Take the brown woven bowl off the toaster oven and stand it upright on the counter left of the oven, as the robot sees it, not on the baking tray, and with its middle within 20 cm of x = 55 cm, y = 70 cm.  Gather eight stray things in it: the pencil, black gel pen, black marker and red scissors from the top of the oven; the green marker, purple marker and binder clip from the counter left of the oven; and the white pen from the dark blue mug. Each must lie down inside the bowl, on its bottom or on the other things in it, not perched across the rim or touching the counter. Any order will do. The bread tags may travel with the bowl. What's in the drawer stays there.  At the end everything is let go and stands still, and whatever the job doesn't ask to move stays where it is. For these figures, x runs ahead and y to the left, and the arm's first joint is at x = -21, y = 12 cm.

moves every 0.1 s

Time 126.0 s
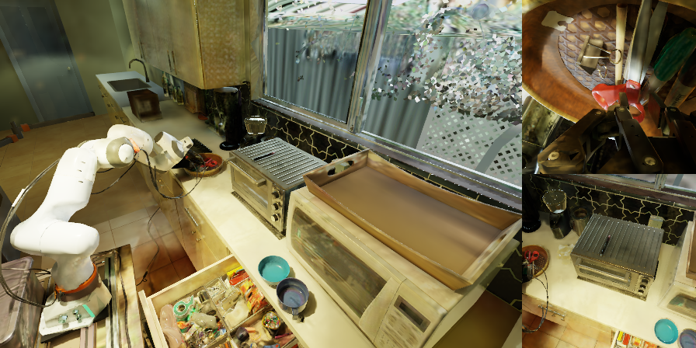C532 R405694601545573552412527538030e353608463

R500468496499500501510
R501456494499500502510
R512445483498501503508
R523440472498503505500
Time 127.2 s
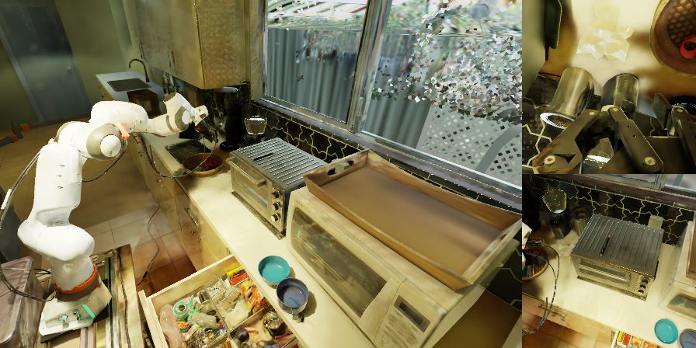C532 R437643573545580540418518555040e361585439

R547451454498506509500
R551453456499506509500
R555460456499507509500
R559467456500507509500
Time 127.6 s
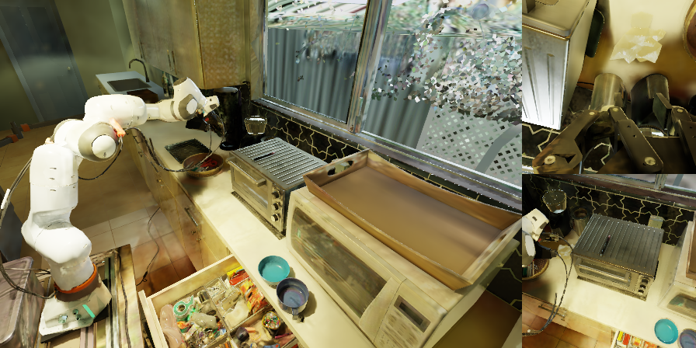C532 R453629556542584533423513563040e363581432

R562476455500507510500
R565483454500507510500
R568490454500508510500
R571496456500508509500
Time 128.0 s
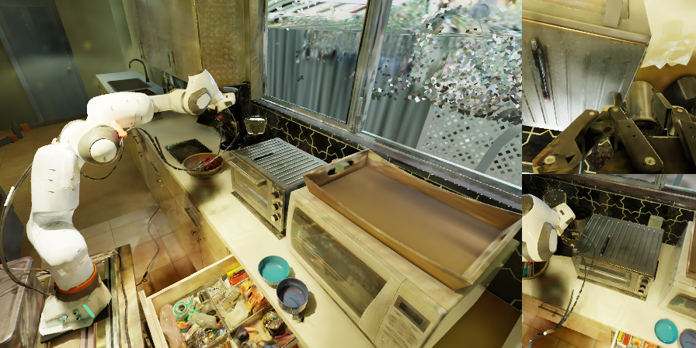C532 R471623537537589526430508571040e369582429

R571501460500508509500
R570504464500507508500
R562504472501505507500
R556504479502504506500
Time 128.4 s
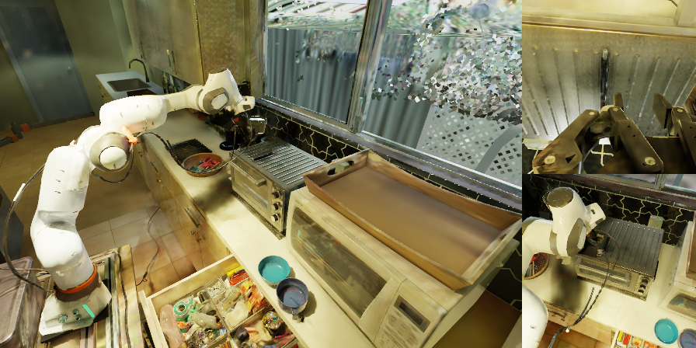C532 R489623520532593520438504579040e378588430

R544503489502502505500
R535502496502501503500
R524501505503499501500
R516501511503497500500
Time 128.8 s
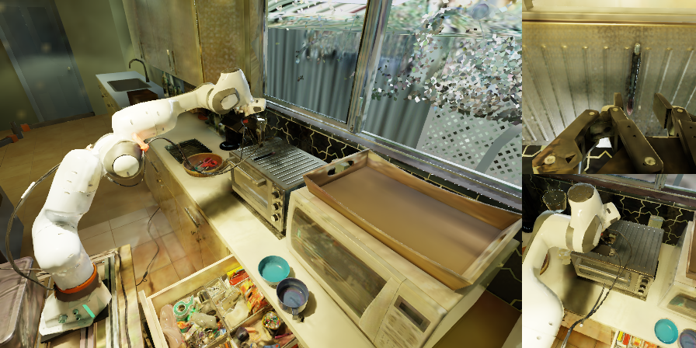C532 R497624515530594518442503581040e386594432

R511502513503496500500
R508501512503496500500
R508502511503496500500
R508502510503496500500
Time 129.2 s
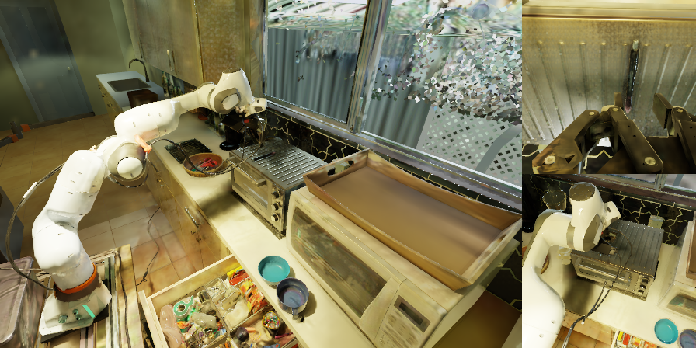C532 R497624517529594519441502581040e387597433

R508501507502497499500
R507498505
R504494503
R502493502
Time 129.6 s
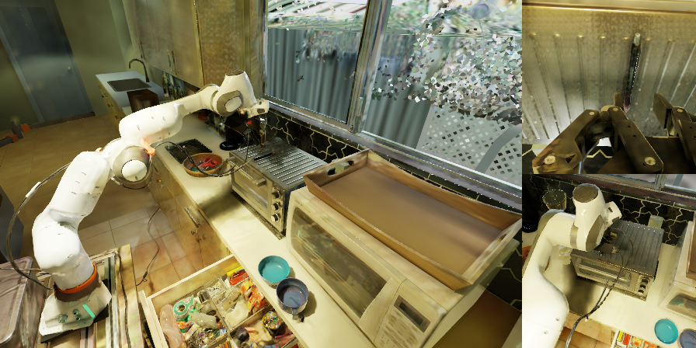C532 R499625518529593521439501579040e389600434

R500494500
R499497499
R499500498
R498501498
